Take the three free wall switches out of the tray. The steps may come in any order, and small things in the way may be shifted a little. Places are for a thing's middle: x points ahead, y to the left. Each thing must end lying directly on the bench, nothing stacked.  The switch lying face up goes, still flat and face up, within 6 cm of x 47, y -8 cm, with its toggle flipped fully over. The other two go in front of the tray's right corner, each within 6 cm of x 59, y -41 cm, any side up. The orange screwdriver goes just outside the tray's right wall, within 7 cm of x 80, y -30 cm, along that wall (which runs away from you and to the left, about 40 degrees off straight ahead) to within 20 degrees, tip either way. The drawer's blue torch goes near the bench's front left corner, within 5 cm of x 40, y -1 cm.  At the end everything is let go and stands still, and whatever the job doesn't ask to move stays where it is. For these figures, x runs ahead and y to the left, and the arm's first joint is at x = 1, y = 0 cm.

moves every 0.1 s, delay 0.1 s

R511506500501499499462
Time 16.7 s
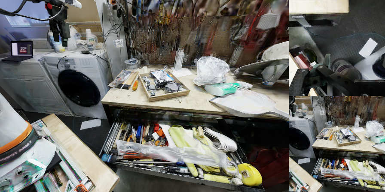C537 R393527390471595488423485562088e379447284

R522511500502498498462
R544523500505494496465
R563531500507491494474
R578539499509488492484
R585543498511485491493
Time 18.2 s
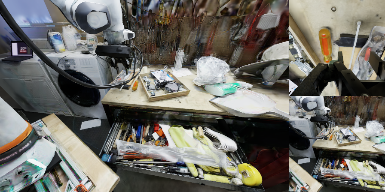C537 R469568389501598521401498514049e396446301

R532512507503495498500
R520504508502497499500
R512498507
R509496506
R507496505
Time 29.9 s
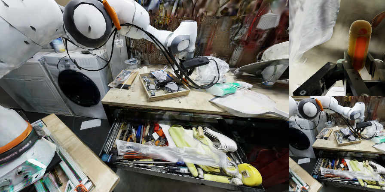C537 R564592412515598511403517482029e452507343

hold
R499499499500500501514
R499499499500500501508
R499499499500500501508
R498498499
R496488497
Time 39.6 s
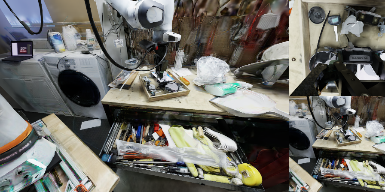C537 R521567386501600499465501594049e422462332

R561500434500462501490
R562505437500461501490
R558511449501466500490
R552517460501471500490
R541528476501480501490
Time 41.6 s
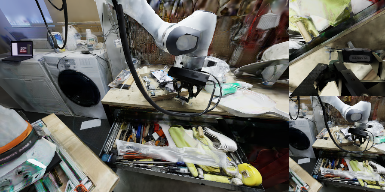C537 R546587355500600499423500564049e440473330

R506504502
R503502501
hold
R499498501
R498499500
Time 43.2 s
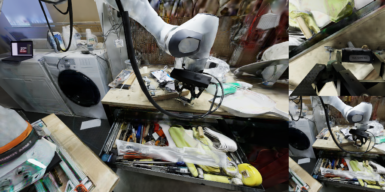C537 R548589356500600500423500563061e441474330

R498485499
R498473499
R490458508500498500500
R481447517499496501500
R465457536498484501500
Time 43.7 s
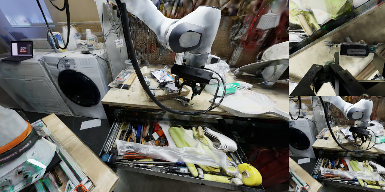C537 R547578360500600502421499561061e438471329

R452471551497474500500
R441488561497463500500
R435499564497457500500
R437502562497454500500
R441502559498452499500
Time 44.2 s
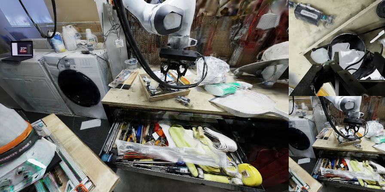C537 R526573387498600502402498518061e429465331

R443500559498453498500
R444499559499453497500
R448499556499459497500
R452499551499465497500
R464500538499475497500
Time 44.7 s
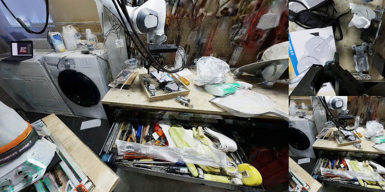C537 R506573410498600501405498469061e424464334

R475500528499482497500
R489500513498489497500
R498500503498493498500
R503500498498496498500
R505499497499497498500
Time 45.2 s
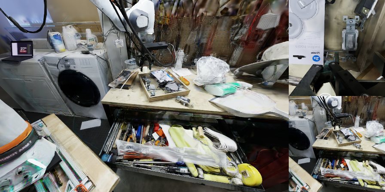C537 R498573417498600501410499456061e422464336

R505499497499498498500
R505499497499498498500
R504499498
R503499499
hold
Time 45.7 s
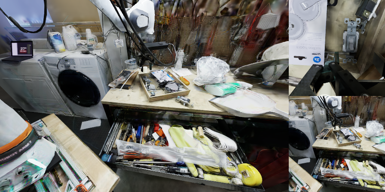C537 R499573416500600500411500455061e422464336

hold
hold
hold
hold
R499513498500501500484
R498526496500501500484
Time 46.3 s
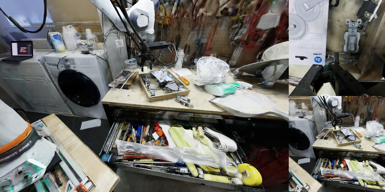C537 R500573416500600500411500455058e422464336

R497540495500501500487
R497551495
R498550497
R499545499
R500533500
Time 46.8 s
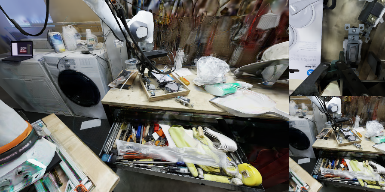C537 R499588415501600500411500455045e424467338

R500524501
R499515501
R499509501
R499507501
R499506501
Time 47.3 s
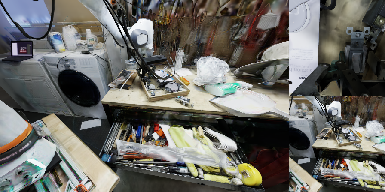C537 R499591415501600500411501455045e425469340

R499506501
R499506501
R499506501
R499505501
R499504501
R499502501
hold
R499499501
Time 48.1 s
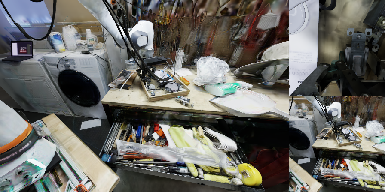C537 R499593415500600500411500455045e426469341

R499499501
R499499501
R499499501
hold
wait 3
R499499500500500500460
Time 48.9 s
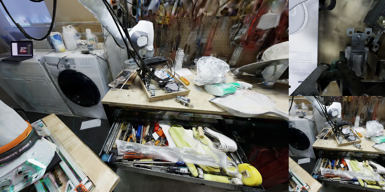C537 R499593415500600500410500455045e426469341

R499499500499500500460
R499498500499500500460
R500498499499500500467
R501498499499500500469
R501498499499500500469
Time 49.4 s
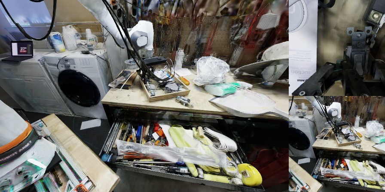C537 R499593415500600500411500455032e426469340

R501488499499500500469
R501477499
R501462499
R501450498
R494444485
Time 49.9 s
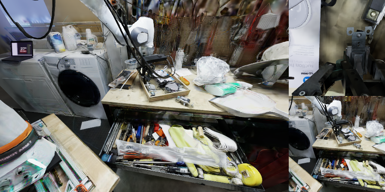C537 R499586416499600500411499455032e424466338

R487443471
R474461445
R462480423
R452495406
R449501401
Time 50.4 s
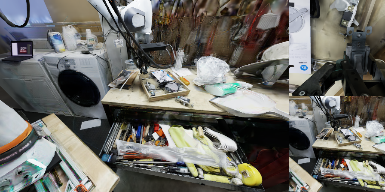C537 R490572399497600499410497456032e415456325

R453511412500499497490
R459518425501499496490
R472532448502498496490
R483544467501498496490
R493545481501498497490
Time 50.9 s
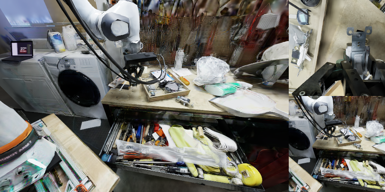C537 R477582378498600500410498456032e407450314

R499542490500499497490
R503532495
R505524498
R505514499
R504508500
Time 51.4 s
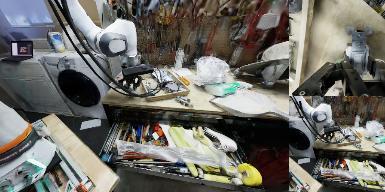C537 R477592376498600498410498456032e410451317

R504503500
R503502500
R503502500
R503502500
R502502499
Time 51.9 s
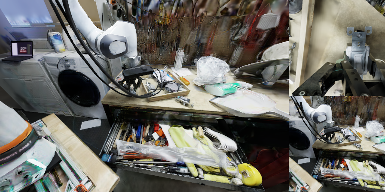C537 R477592376499600499410499456032e410451318

R501502498
R501502498
R501501498
R500501498
hold
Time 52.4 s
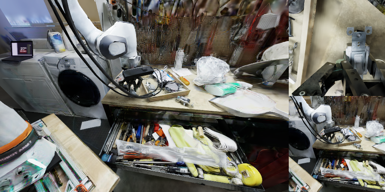C537 R478593376500600500410500456032e410451318

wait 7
R499500499500500500514
R499500499500500500512
R499499499500500500512
R499498499500500500506
R499485501
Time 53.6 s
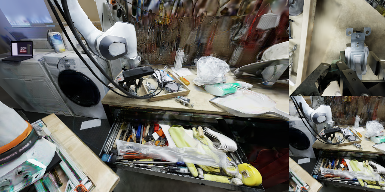C537 R478593376500600500410500456043e410451317

R499472501
R504451506
R509432510
R528433527499511504500
R543442542498523508500
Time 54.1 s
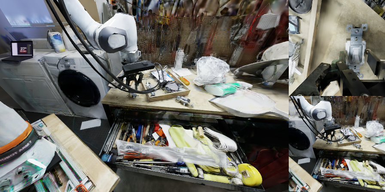C537 R481578379499600500409499459043e410451316

R553462552497530510500
R558482560496532512500
R551497555496525510500
R544504549496519508500
R529505536497512506500
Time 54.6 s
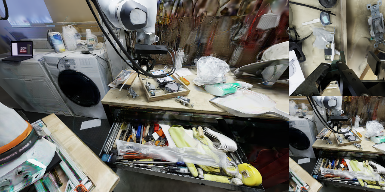C537 R496571391490599499402490486043e416455322

R517500526499508504500
R509494518500505503500
R504491513500504502500
R501489511500504502500
R500490511500504502500
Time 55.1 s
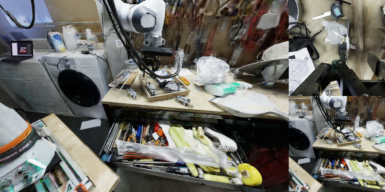C537 R500572396487599499401487491043e422460329

R501492510500503502500
R501496507
R501500505
R500502502
R500502500
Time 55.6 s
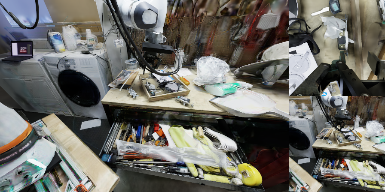C537 R501571398486599499401486493043e422460329

hold
hold
hold
hold
hold
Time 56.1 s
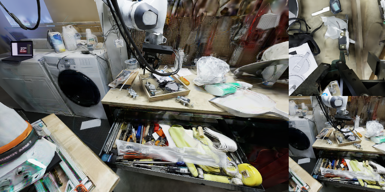C537 R501571398486599499401486493043e423461330

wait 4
R503509498500496499493
R508519496500492498493
R508532495500491498495
R508544495500493498500
R506546495500495498500
R504542496501496498500
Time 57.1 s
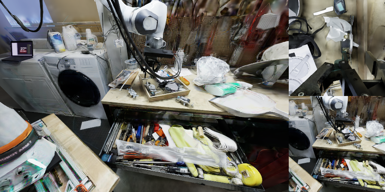C537 R502579397486599497402486488036e424463332

R503531497501497498500
R501522499501497499500
R501513500502498499500
R501508500502498499500
R501506501502498499500
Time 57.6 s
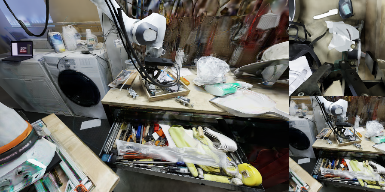C537 R502586396487599496402486487036e427465334

R501506500502498499500
R501506500502498499500
R501506500502498499500
R500506500
R499504500
R500502500
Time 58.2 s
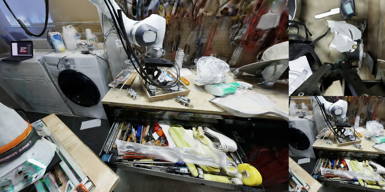C537 R502588396488599498402487485036e427465334

hold
hold
hold
hold
R500500500500500500464
R500500500500500500464
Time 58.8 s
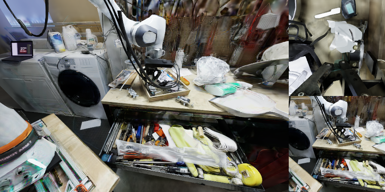C537 R502588397488599498402487485029e427465334

R500500500500500500466
R500501499500500500475
R500501499500500500476
R499501499500500500476
R499491499
R500481499
R499468499
R499455499
R498449498
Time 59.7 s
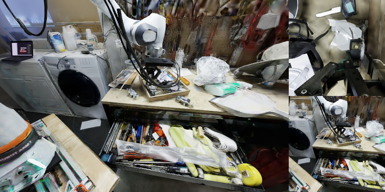C537 R502584397488599499402488485025e426464332

R499449498
R499462496
R500475496
R500486495497500500490
R500491495497500500490
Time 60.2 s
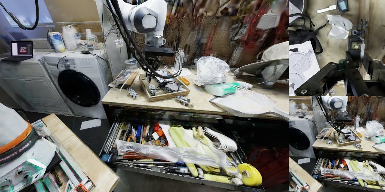C537 R502573398488599501402488485025e423461329

R501492496496500500490
R501492496497500500490
R502492496497500500490
R502493497
R502495498
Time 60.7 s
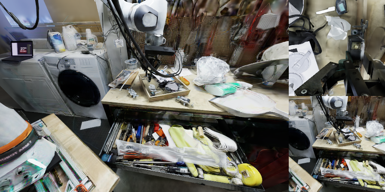C537 R502572397487599499402487484025e423461329

R501498499
hold
hold
hold
R509495495
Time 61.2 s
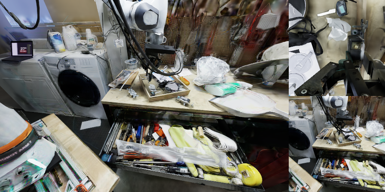C537 R502571396487599498402487485025e423461329

R518489490500499499490
R539484478501496498490
R555482469501493497490
R571489460502489497490
R581498457502487496490
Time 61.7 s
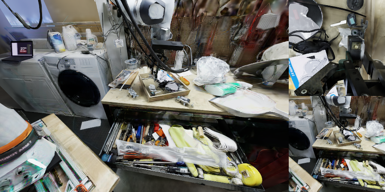C537 R515565387491600498402491482025e426462327

R586508457502485496490
R588514459501484496490
R589516461501485496490
R590515462501485496490
R581516468502487497490
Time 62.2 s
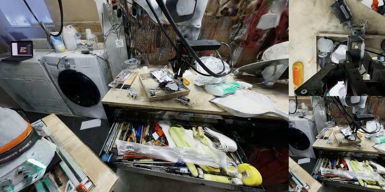C537 R545565368498600498405497468025e438469325

R573517474502488498490
R555527485502491499490
R542536495503493500490
R526546504503495500490
R517551509504496501490
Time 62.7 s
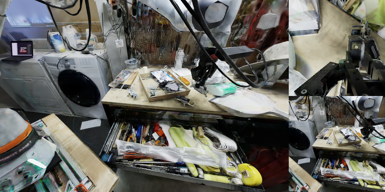C537 R563574357500600496408498461025e451482325

R512547511505496500490
R511542511505497499490
R510532510505497499490
R509525509506498499490
R508516508506498499490
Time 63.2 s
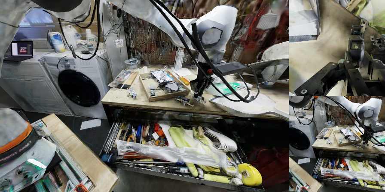C537 R564585358499600495408497460024e454487326

R508511508506498499490
R507508508506498499490
R507508509506498500490
R506508509506498500490
R506508509506498500490
R506508506505498499490
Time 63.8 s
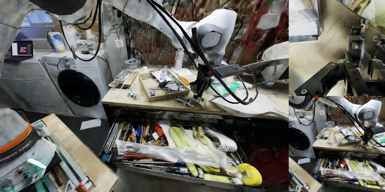C537 R565587359499600498409499459024e455489326

R505506504503498499490
R503504503
R501501502
hold
hold
